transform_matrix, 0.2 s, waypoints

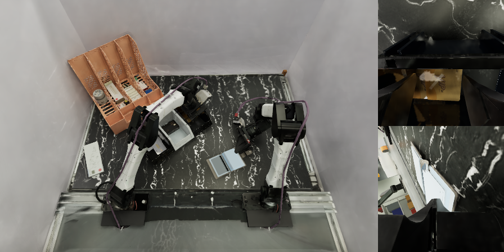R 239 -203 26, -30 80 -52, 23 -47 -85, 0. L 446 18 37, 29 -26 -92, -80 -59 -9, 66. Camera -182 10 962, 51 1 -86, 0 -100 -2
right matrix: 0.925 0.228 -0.304 0.239 0.378 -0.469 0.798 -0.203 0.039 -0.853 -0.520 0.026; gripper: 0.000
left matrix: 0.519 -0.804 0.291 0.446 -0.764 -0.589 -0.262 0.018 0.382 -0.086 -0.920 0.037; gripper: 0.066

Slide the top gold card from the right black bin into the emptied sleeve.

right matrix: 0.925 0.223 -0.308 0.238 0.379 -0.468 0.798 -0.204 0.034 -0.855 -0.518 0.025
left matrix: 0.529 -0.800 0.284 0.443 -0.761 -0.595 -0.259 0.015 0.376 -0.079 -0.923 0.031
